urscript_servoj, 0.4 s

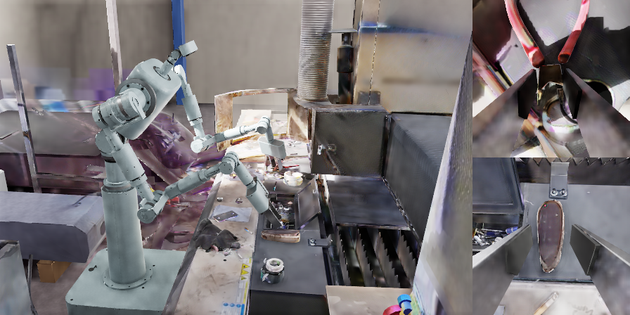R joints 154 -92 -81 -99 1 88 -11, 577 -323 59, 57 2 -82, 3 -100 0, 53. L joints -148 -99 109 -92 24 105 -67, 568 391 6, 22 31 -93, 80 -59 -1, 37. Camera 573 -1774 844, -10 93 -34, 99 11 0
servoj([2.6912, -1.6095, -1.4126, -1.7230, 0.0108, 1.5355, -0.1913]) # right
rq_move(100) # right
servoj([-2.5907, -1.7234, 1.9098, -1.6042, 0.4169, 1.8300, -1.1641]) # left
rq_move(149) # left

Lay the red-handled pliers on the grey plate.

rq_move(109) # right
servoj([-2.6230, -1.7278, 1.9144, -1.6483, 0.4160, 1.9024, -1.1407]) # left
rq_move(182) # left
